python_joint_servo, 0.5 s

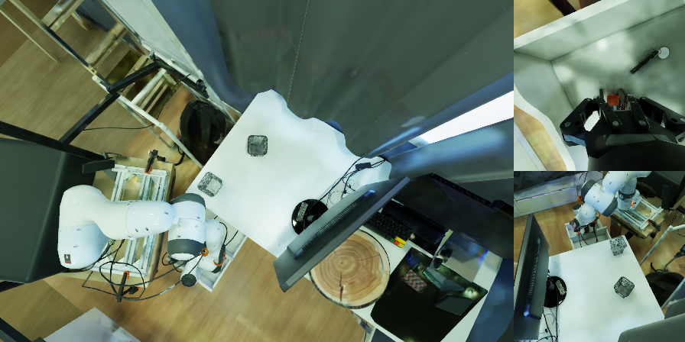R joints 14 82 -26 -118 107 142 -58, 240 -179 -224, -14 15 -98, 72 70 1, 41. Camera 543 128 1143, -2 16 -99, 99 13 0
arm.servo_j([0.237, 1.428, -0.455, -2.065, 1.861, 2.486, -1.010])
arm.gripper.move(0.041)

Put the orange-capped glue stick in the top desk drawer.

arm.servo_j([0.211, 1.427, -0.450, -2.055, 1.832, 2.485, -1.020])
arm.gripper.move(0.040)
